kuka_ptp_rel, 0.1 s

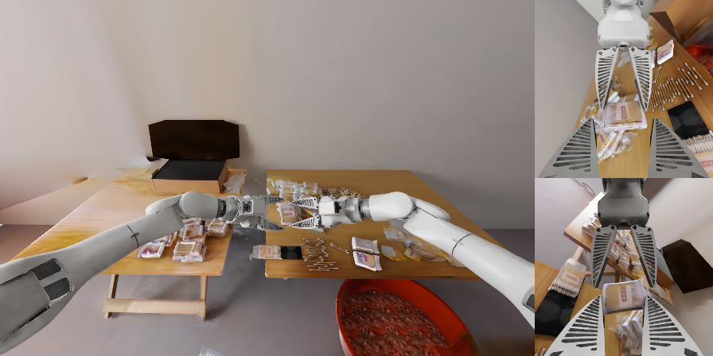R joints -16 -46 -40 -77 -2 23 41, 654 -64 133, 46 76 -46, 71 0 71, 67. L joints 8 44 56 -83 -1 -12 -33, 655 -19 133, 45 -77 -46, -71 0 -70, 94. Base. Camera 42 27 634, 87 1 -50, 0 -100 0

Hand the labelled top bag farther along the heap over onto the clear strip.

R: PTP_REL {A1 0.00, A2 -0.28, A3 0.04, A4 0.59, A5 0.30, A6 0.77, A7 0.24}
R: GRIP(48.3)
L: PTP_REL {A1 0.02, A2 0.29, A3 -0.11, A4 0.46, A5 -0.22, A6 -0.75, A7 -0.02}
L: GRIP(96.2)
